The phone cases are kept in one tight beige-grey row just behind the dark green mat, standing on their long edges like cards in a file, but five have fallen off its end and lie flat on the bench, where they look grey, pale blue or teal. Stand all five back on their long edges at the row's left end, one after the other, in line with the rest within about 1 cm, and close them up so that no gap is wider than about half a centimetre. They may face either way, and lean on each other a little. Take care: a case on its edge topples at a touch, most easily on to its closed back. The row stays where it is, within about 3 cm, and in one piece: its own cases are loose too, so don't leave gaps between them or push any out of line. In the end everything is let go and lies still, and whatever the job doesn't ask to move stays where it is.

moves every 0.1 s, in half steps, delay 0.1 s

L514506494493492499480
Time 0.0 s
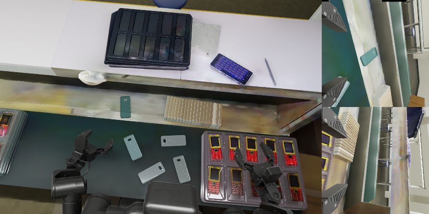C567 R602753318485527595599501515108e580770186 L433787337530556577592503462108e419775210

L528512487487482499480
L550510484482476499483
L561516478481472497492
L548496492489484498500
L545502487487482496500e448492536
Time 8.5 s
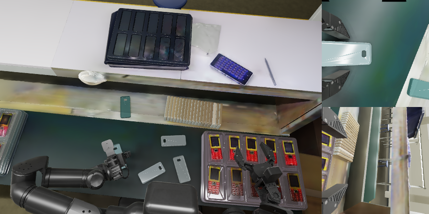C567 R602753318485527595599501515108e580770186 L448816311488594532593500537081e380722267

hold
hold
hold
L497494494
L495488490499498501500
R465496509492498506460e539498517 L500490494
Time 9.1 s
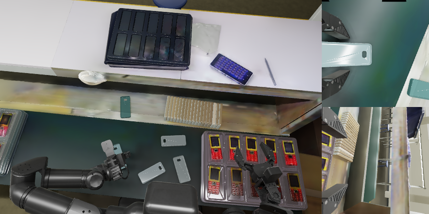C567 R602753318485527595599501515108e581771188 L448815310488594532593500537080e379722266

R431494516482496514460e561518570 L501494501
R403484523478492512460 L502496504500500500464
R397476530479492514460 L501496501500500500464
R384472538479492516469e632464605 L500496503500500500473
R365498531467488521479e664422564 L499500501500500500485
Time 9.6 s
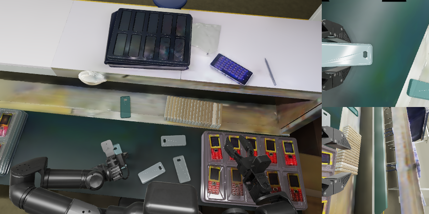C567 R585753322479538590598515516055e592775209 L448814310487594531593500537060e379722265

R345526524454488526490e657412568 L506466503500502497485
R338554520446488529500e630418589 L513434504503502494485
R342578515443488527500e585440602 L542432543508508480490
R359578515453488519500e531472602 L563452574507516469490
R379556519468488517500 L562462598510516466490
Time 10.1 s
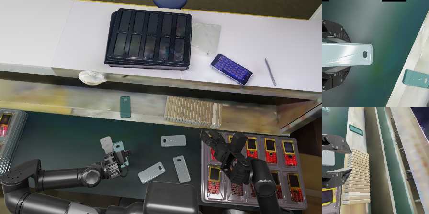C567 R553758329464556574591539515040e614763226 L454805313499595532594490532060e377719261

R386546523475490518500 L561470602511514464490
R389546523474492520500 L560476601510516466490
R389546523474492520500 L559478598510516466490
R391544525474492520500 L559476598510516466490
R391544525474492520500 L559478595507516466490
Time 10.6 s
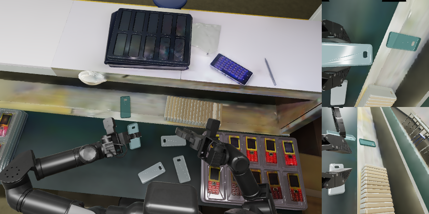C567 R525771335449565556582557509040e604767246 L473798337536586536589456515060e379716267

R391544525474492517500 L558478597507516466490e529512554
R391546525474492517500 L557480595507516466490e535520557
R406538520478494515500 L547488576504512471490
R424532517482496514500 L535492562503508479490
R459516509490498507500 L518496533502504489490
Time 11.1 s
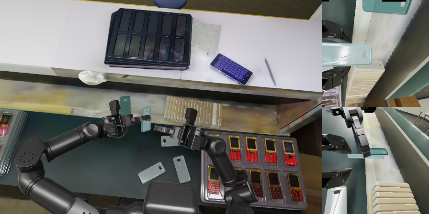C567 R500782341436567538572569500040e589770258 L488793358565569533573431500060e386718280

R489504503e500494508 L503500511
Re509494505
hold
hold
hold
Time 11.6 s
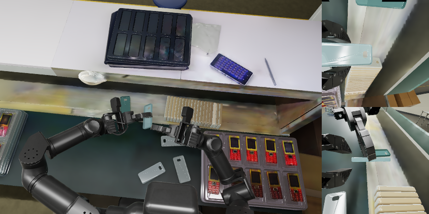C567 R497783342434566535571571498040e586770260 L489793361567566533571429499060e388718283

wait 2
R483514509500500500490
R468526517500500500490
R461532516499500499492
R464530516
R481518509e502492513
R494506503e512492508
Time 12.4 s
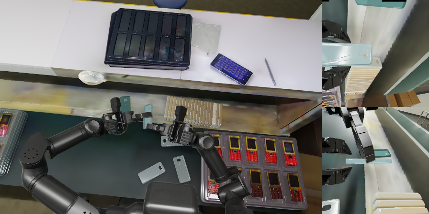C567 R489789345434566536571571498030e582770263 L489793361567566533570429499060e388718283

R503504503500500500470
R500502500500500500470
R501504499500500500480
R499502499500500500490
R499502499500500500490e510494504 L499500499499500501525
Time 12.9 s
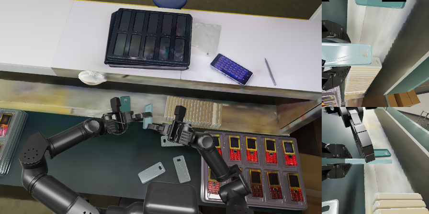C567 R489789346434566536571571498011e583769264 L489793361567566533571429499060e388718282

R499502499500500500489e513492507 L499498499499500501525
R500500500500500500488 L476478494500498503524
R501498501500500500488 L450462487500498506511
R507502507498502490488 L435478511501496523500
R513508512499504480490 L435504535500494538500
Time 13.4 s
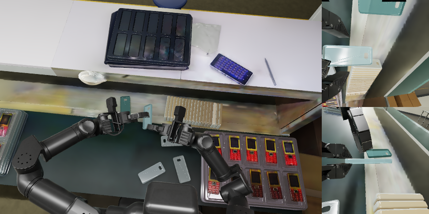C567 R489790346435568535572570498012e584768265 L482790360563570533575433500087e386716279

R514512518497504470490 L440514548500494544500
R519516520497506462490e488462554 L437520551499494545500
R520512526497506459490e487452561 L438524549498494547500
R524516524497506456490 L436524550498494547500e537500542
R522516526497506456490 L440524548499494545500e539504541
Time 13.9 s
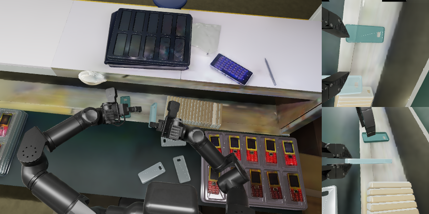C567 R495794350462585536590544492012e580761276 L466795370527590534595469504087e391712287

R521516525498506458490 L441524546499494543500
R522516526498508458490e470442554 L455520535499496534500
R522516523497508459490e470436551 L460514529500496524500
R524510522499504466490 L475506515499496513500
R515510516499504477490 L489500506
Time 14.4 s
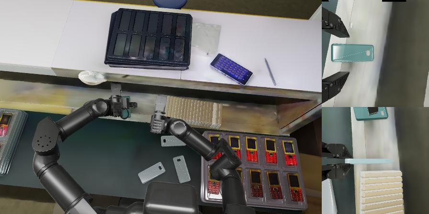C567 R500798355497594534599508485012e570749287 L455800379499594534600499508087e400712295

R513506512501504487490 L496500502
R509502505e505482510 L496500502
R506502503 L496500502
R507502504 L496500502
R506502503
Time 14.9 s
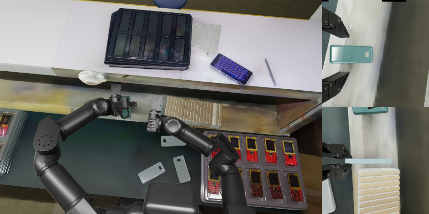C567 R501799357505594534599500484012e568744291 L454800380497594534600500509087e401712296

R507504501
R504502501
hold
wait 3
R519508509 L499520507500502500493
R538514518 L496540516501504501493
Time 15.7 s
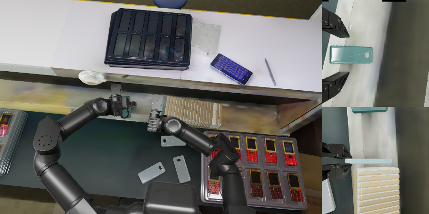C567 R502799357506594534599500484012e568744291 L454800380497594534600500509087e401712296

R533518514 L495550514500504500494
R516516506e520478510 L496548513
R503516500e516472512 L495542514
R509510502 L498538511
R507508501 L497522506
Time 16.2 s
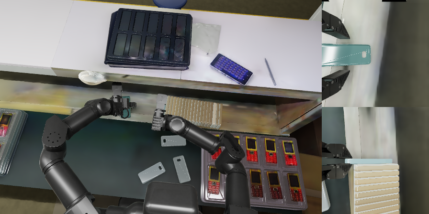C567 R506802359504594534599501484012e573740292 L454811384499594534600499507080e405716299

R507508501 L497510500
R507508498499500499514 L499504501501500501464
R507508498499500499512 L499504501501500501464
R504508484499500499509e513482507 L501502499500500500472
R496504469e519480506 L501502499500500500485
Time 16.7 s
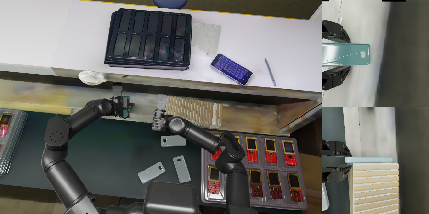C567 R507803359505594533599501484021e574740292 L453813385498594534600500507060e406717299

R496496469 L501492493500500500485
R493496469 L501480490500500500485
R492500479500500500483 L502466486
R493504490500500500483e502474510 L505456486501500496490
R498502509500500500488e499462516 L515458481501502490490e471500479
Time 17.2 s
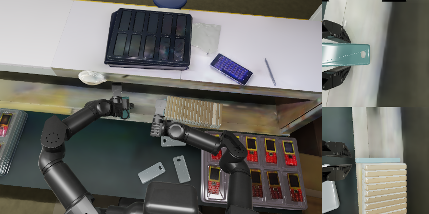C567 R505804352505594533599501484013e576738293 L453809382498594534600500507060e403715298

R508494527 L522458479501502487490e471504476
R507496531 L529472480501502482490
R503498527 L533482482502502477490
R504498528e491472510 L530488482502502477490
R505498527e491468513 L532488480499502477490
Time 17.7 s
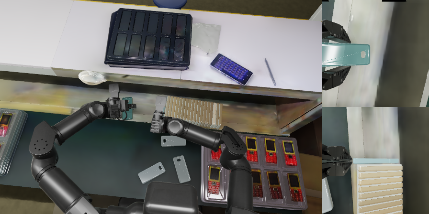C567 R506804358505594533599501484002e575732295 L460802377513593535599485505060e397716292

R507494520 L533488482499502477490
R502496507 L532488483502502477490
R492490476500498503500 L532488480502502477490
R485480451500498508500 L530488482500502479490
R477472454503494527500e563500487 L532488483500502479490
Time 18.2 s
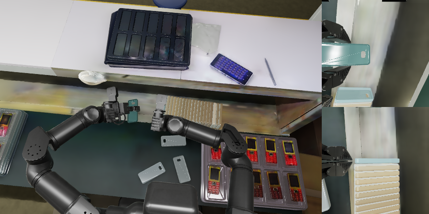C567 R506802358504594534599502484002e577729296 L468799372532588534594465503060e392717287

R473466467503492541500e580502478 L532488483500502476490
R481460477503494544537 L532488480500502476490
R473460473503492547537 L529488480500502479490
R475462471502492545528 L530488482500502479490
R476462473502494545510 L529488483500500479490
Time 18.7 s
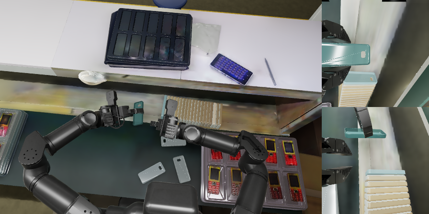C567 R498793350467587536592538492033e595732289 L476796368551579534584446500060e389719284

R476464473503494544500 L528490485499500480490
R479466473503494541500 L526490483501502482490
R484474479503494532500e534530460 L522490488501502484490e494516489
R489482485502496524500e521526468 L516494488501502487490e495516490
R494492489499498513500 L514494494500500489490
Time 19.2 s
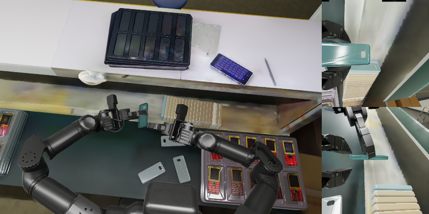C567 R492784345438570536574567498039e607737280 L483794364563571533575434499060e388721281

R500498494 L510496495500500492490
L507494498
hold
hold
hold
